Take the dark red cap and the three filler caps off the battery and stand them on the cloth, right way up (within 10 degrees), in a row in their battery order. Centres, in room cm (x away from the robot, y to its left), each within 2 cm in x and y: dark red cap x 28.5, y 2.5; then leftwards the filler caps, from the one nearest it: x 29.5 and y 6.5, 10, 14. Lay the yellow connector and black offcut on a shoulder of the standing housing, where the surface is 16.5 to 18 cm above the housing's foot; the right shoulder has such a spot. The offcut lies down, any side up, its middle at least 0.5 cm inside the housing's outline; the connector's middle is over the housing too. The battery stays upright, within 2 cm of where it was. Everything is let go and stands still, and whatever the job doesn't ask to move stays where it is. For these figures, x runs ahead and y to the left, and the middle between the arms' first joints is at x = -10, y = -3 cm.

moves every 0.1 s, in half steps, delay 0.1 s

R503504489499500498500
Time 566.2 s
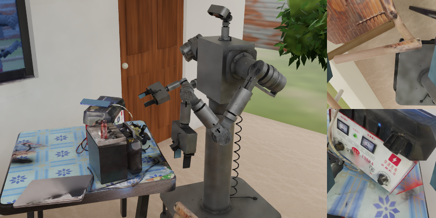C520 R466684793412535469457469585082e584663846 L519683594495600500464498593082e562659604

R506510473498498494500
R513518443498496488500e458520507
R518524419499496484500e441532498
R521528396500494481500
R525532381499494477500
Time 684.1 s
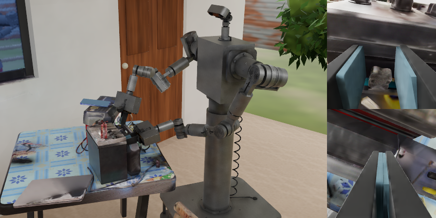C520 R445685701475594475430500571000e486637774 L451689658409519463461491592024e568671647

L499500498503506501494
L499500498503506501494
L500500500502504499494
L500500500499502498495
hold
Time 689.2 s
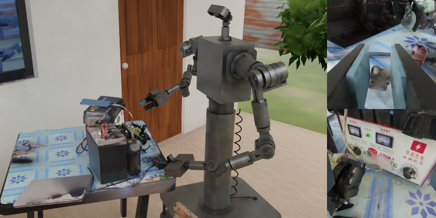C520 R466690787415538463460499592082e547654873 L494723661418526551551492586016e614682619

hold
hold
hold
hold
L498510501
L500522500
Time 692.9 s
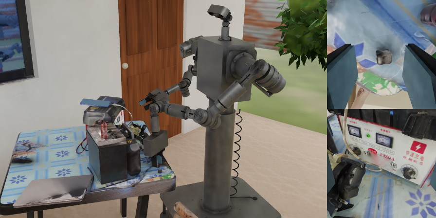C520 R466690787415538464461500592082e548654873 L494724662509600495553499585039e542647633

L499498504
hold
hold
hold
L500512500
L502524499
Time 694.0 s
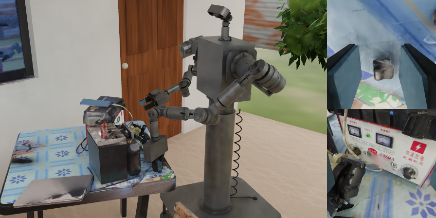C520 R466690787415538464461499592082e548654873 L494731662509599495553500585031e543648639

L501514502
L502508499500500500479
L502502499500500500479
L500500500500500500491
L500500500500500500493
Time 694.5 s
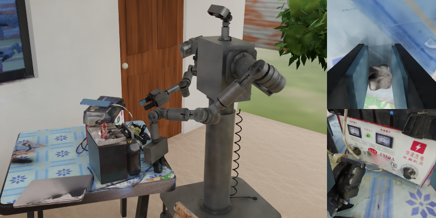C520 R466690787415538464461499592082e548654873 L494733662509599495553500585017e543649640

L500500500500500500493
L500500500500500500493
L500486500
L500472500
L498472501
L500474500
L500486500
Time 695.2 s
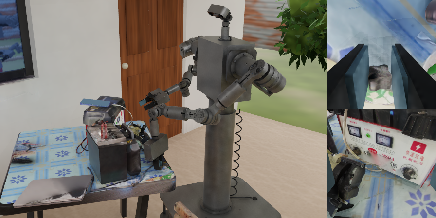C520 R466690787415538464461499592082e548654873 L494727662509599495553500585017e543649638

hold
hold
hold
L500500500504502505490
L498498501508502512490
L501498502519502525490
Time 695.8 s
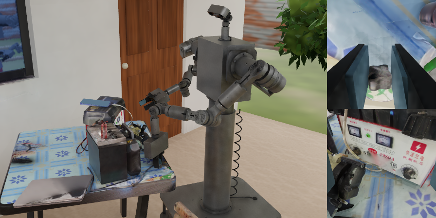C520 R466690787415538464461499592082e548654873 L493726663504600498554499584017e549654633

L501496504527504538490
L507500502531506545490
L505498503535506550490e633586444
L507498502537506549490e643576462
L508498506539506548490
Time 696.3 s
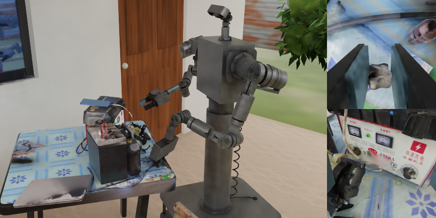C520 R466690787415538464461499592082e548654873 L492724665466590527559499581017e571671618

L510502505537506549490
L509502503537504549490
L509506503538506547490
L508508504538508545490
L503512501534506540490
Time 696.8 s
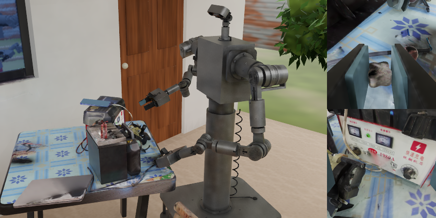C520 R466690787415538464461499592082e548654873 L492722669432541560566498576017e597676605

L503520495526504536490
L505534488516504524490e466498511
L511544503507506510490
L503532503
L499518503
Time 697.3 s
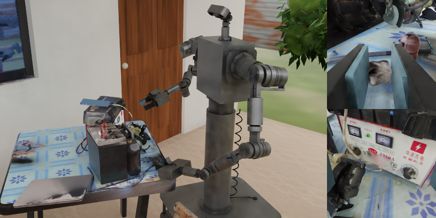C520 R466690787415538464461499592082e548654873 L492730668427521565567500574017e588672599

L498508501500500500515
L500502500500500500515e509506508
L501500502500500500507e510506505
hold
hold
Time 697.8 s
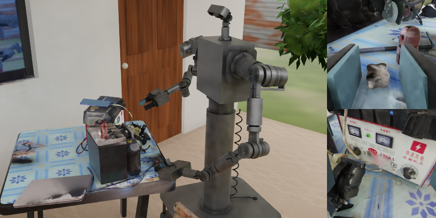C520 R466690787415538464461499592082e548654873 L492730669428521566567500574031e588673600

hold
hold
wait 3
L504490494
L510480491
L513456487
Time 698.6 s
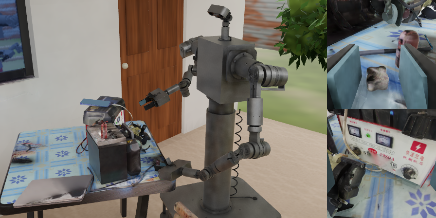C520 R466690787415538464461499592082e548654873 L493728668428520566567500574031e591673599

L514434485499498498500
L498414494499492496507e569508492
L483398507497488497507e564522523
L476390510499482496509
L472386511499482496506
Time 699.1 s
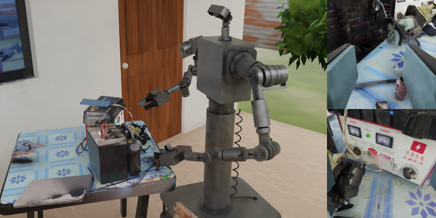C520 R466690787415538464461499592082e548654873 L491704668423525559561500580042e602675603

L458388513499474498507
L443396512499466498506e493546660
L425408509502456499500e471532711
L413420509504446501500
L406436509504440501500
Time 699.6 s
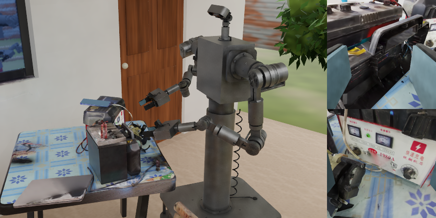C520 R466690787415538464461499592082e548654873 L473679670407528526528502596049e597681635

L402446509504438501500e404460594
L401462507504448499500e363466473
L387462496499450503500e324446437
L395468488496462506500e346438447
L414480481494478506500e388440465
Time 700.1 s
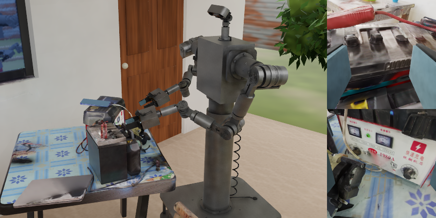C520 R466690787415538464461499592082e548654873 L448672669406529483482498598049e573672652

L451494491497492503500
L473498494
L489500497
Le491496492
Le493496492
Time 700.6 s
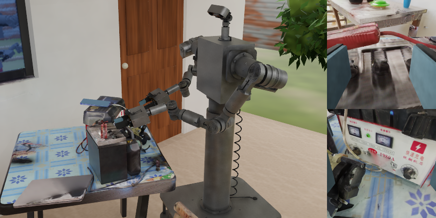C520 R466690787415538464461499592082e548654873 L441671668406528479478500598049e560665648

hold
hold
hold
L493506498500500500494
L486512496500500500494
L479518494500500500485
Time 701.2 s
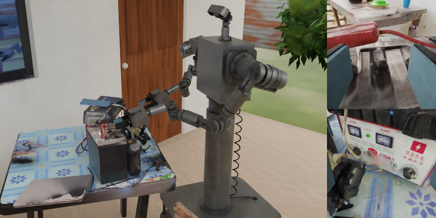C520 R466690787415538464461499592082e548654873 L440673668406528479479500598045e558664647

L475524493500500500487
L477518493500498500494e475480487
L479512494e477480488
L484506497
L489506497
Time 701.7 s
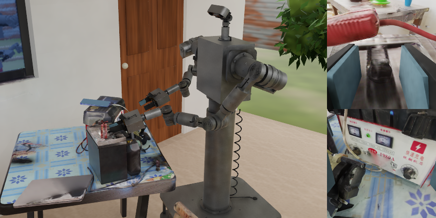C520 R466690787415538464461499592082e548654873 L434677666406528479478500597032e554660645

L493502498500500500478
L497498499500500500478
L499500498500500500491
L500500500500500500492
L500498500500500500492
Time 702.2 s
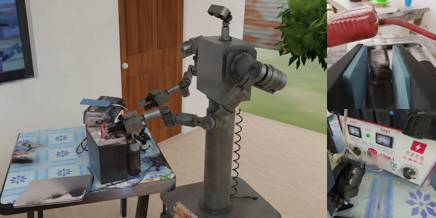C520 R466690787415538464461499592082e548654873 L433678666406528479478500598019e553659645

L500492500
L499486498
L500480500
L500476500
L498476501
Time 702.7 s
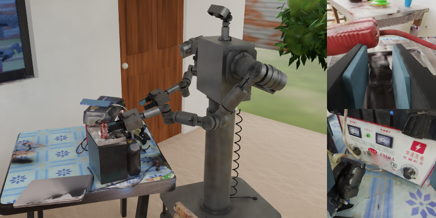C520 R466690787415538464461499592082e548654873 L433674666406528479478500598019e553659645

L500484500
L500492500
Le495496491
Le495496491
hold
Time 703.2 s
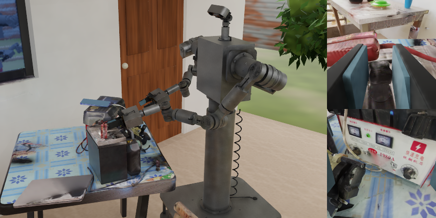C520 R466690787415538464461499592082e548654873 L433671666406528479478499598019e552659644

hold
hold
L513498500500508500490
L527496500500514500490
L558494496500528500490
L583490496500544500490
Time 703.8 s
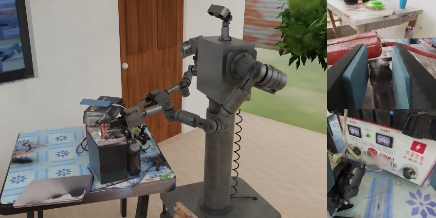C520 R466690787415538464461499592082e548654873 L439670666404528491491499600019e559663633

L606502489500552500490
L619506485500558500490e600526354
L619528477498552501490e608508364
L614540470500546500490
L609562467497542497490
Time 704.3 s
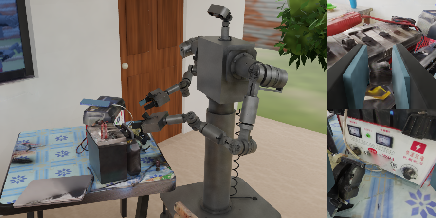C520 R466690787415538464461499592082e548654873 L470673663412527540541498591019e582669600

L602570465497538499490e590466408
L586590472497530499490e578482448
L571602479497524499490
L552614492499516498490
L533622498499508498490
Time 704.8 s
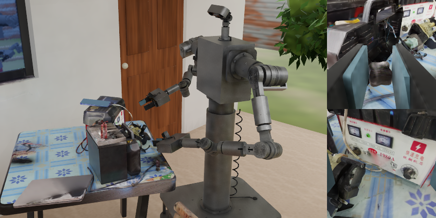C520 R466690787415538464461499592082e548654873 L491697657426527562565500576019e600665585

L523614505
L515604508499502498490
L509582508
L504564505
L503552503
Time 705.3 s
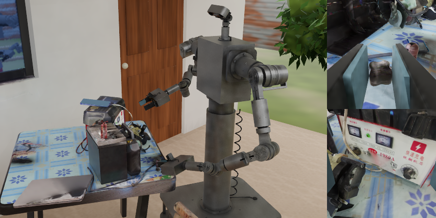C520 R466690787415538464461499592082e548654873 L496723659429528564567500574019e602673596

L501544502
L500530500
L501516502
L498506501500502500514
L498502501500502500513
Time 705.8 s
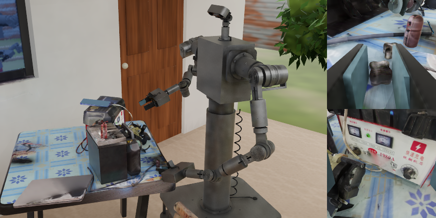C520 R466690787415538464461499592082e548654873 L496730659429528565567500574025e600675600

L500500500500500500505
hold
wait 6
L504488494
L510474491
L511446488500498500500
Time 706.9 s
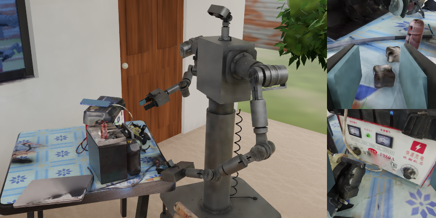C520 R466690787415538464461499592082e548654873 L496727658429527564567500574031e602674597

L511422488499496498500
L497402497497490497509
L479384507496486495509
L468378512499482496510
L459378511497478497507
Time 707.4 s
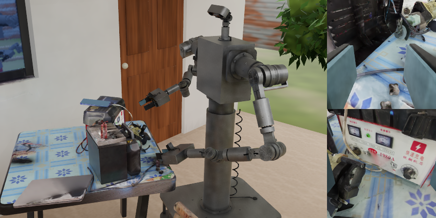C520 R466690787415538464461499592082e548654873 L493700657423532554557500582044e603670592

L439388511499466496506
L419396509500458500500
L404412510501450502500
L391426508501442502500e412548703
L387442509504446501500e410516703
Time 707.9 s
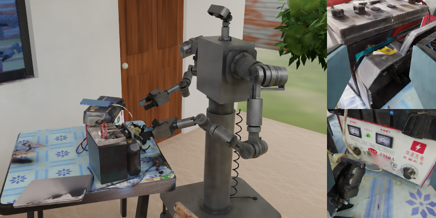C520 R466690787415538464461499592082e548654873 L470675658407534515516502599050e586674612

L386454505504450501500
L403476498503466501500
L420496499502482499500
L446502494500490500500e444468491
L470500497e460476469
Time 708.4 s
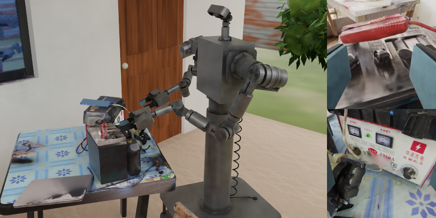C520 R466690787415538464461499592082e548654873 L446670658407534488487499599050e567671640

L486502496
hold
hold
hold
L494504500500492500495
L487510500500486500495
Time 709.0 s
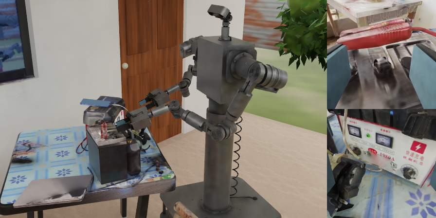C520 R466690787415538464461499592082e548654873 L444671657407534485484500599047e562668638

L480516504500480500486
L475522502500474500488e457464529
L475518502500482500492e458464505
L476510497498492501500
L482508495
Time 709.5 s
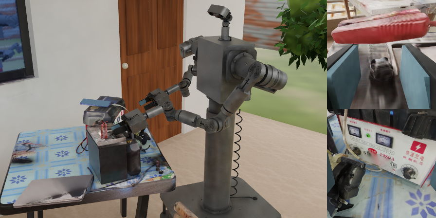C520 R466690787415538464461499592082e548654873 L438676657411534470468500595032e556662644

L486506496
L493504498500500500479
L498500501500500500479e491494490
L498500501500500500491e493494490
L498498501500500500491
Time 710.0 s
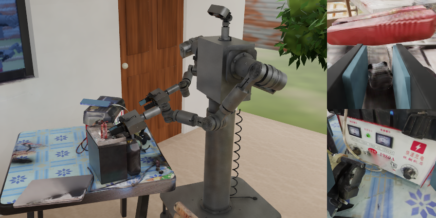C520 R466690787415538464461499592082e548654873 L436677656411534470468500595019e553660644

L500500500500500500491
L500492500
L500484500
L500480500
L500476500
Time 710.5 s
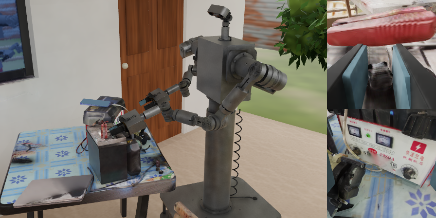C520 R466690787415538464461499592082e548654873 L436676656411535470468500595019e553659643

L498474501
L500484500e491492490
L500490500e493492490
hold
hold
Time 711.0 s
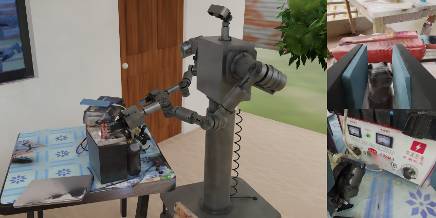C520 R466690787415538464461499592082e548654873 L436671656411534470468500595019e552659641

hold
L510500499500508500490
L523496499500514500490
L550496499500530500490
L571492500500546500490
L596502492500556500490
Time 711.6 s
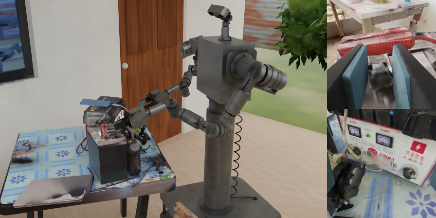C520 R466690787415538464461499592082e548654873 L446669657406534491491499600019e562664625

L610506490500564500490e603526351
L617522479497560499490e612504352
L617534473498554501490
L614556468497548499490
L606570464497540499490
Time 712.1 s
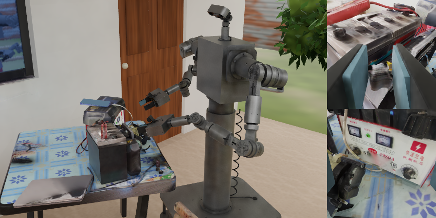C520 R466690787415538464461499592082e548654873 L477675653416533544546499589019e587665589

L591588471497532499490e577458431
L581602476497528499490
L557614488499518498490
L537622497499510498490
L523616507499506498490
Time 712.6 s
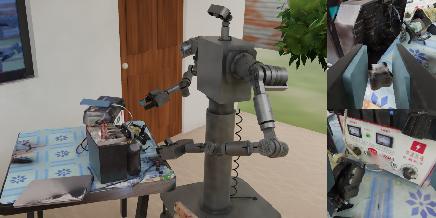C520 R466690787415538464461499592082e548654873 L496703650429533562566500575019e601659578

L513610508499504498490
L509586508
L506568504
L503554503
L501544504
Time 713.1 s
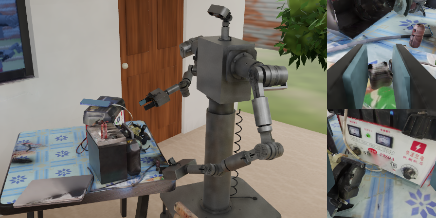C520 R466690787415538464461499592082e548654873 L499726651431534564567499574019e601667586

L501530502
L500518500
L500508500500500500514
L500502500500500500512
L500500500500500500505
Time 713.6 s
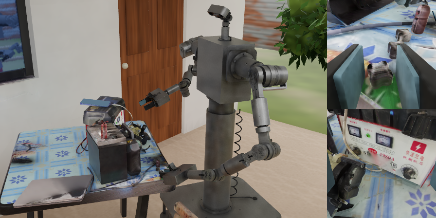C520 R466690787415538464461499592082e548654873 L499730651431534563567499574031e600669589

hold
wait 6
L503488497
L508476493
L520450485494502494513
L528430483488504489513
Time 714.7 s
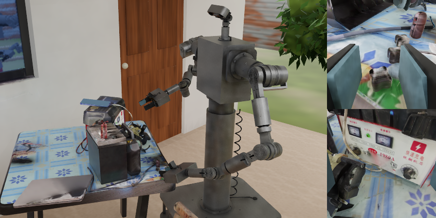C520 R466690787415538464461499592082e548654873 L501724650432537563567499574039e600664584

L528432489482508483533
L525440494476510476529
L516452497482510485523
L510472499490508489509
L508484504498504492500
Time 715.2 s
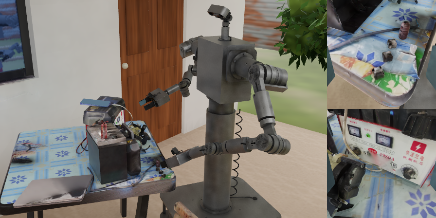C520 R466690787415538464461499592082e548654873 L507712648444557559572500569081e597650570

L499492503
hold
hold
hold
hold
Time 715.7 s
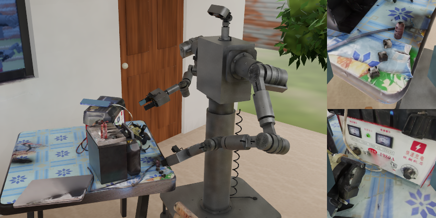C520 R466690787415538464461499592082e548654873 L507710648444557560573499569081e597649569

hold
hold
hold
hold
hold
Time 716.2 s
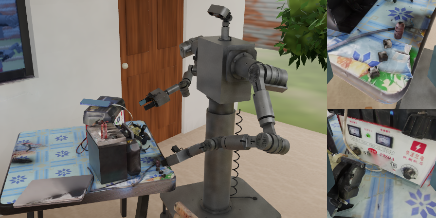C520 R466690787415538464461499592082e548654873 L507710648444557560573499569081e597649569

hold
hold
hold
hold
